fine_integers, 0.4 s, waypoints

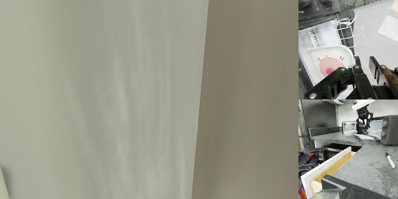R 580 135 124, 40 3 -92, -89 24 -38, 22. Camera -134 547 546, 64 -60 -47, -68 -73 0
57963,13471,12361,-17241,21835,-3329,2233

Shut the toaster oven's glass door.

51065,9824,11448,-9958,25978,-1162,1756
